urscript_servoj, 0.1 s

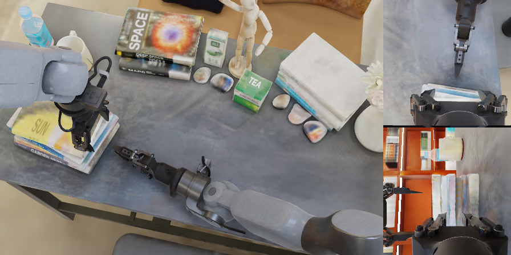R joints -14 71 -79 66 144 -3 -37, 423 231 66, 27 96 -8, -2 -8 -100, 32. L joints 121 54 -51 -99 -49 15 36, 431 266 137, -1 -8 -100, -99 12 0, 86. Camera 118 -30 1077, 37 8 -92, 21 -98 0
servoj([-0.2438, 1.2371, -1.3741, 1.1583, 2.5153, -0.0594, -0.6435]) # right
rq_move(165) # right
servoj([2.1064, 0.9468, -0.8884, -1.7240, -0.8511, 0.2679, 0.6233]) # left
rq_move(9) # left

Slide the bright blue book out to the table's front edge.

servoj([-0.2465, 1.2954, -1.3621, 1.1041, 2.5241, -0.0694, -0.6303]) # right
rq_move(168) # right
servoj([2.1773, 1.0090, -0.8854, -1.7075, -0.7899, 0.2612, 0.5788]) # left
rq_move(8) # left
